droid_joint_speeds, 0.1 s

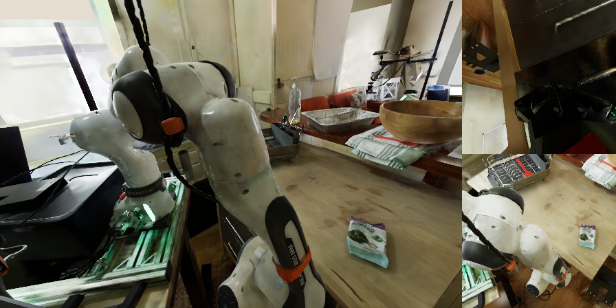R joints -46 61 4 -111 103 138 -146, 471 -248 -146, 66 33 -67, -15 94 31, 0. Camera 277 -549 500, 6 90 -43, 99 -11 -11

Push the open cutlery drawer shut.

[0.05, 0.01, 0.01, 0.05, 0.03, 0.03, 0.03, 1.00]
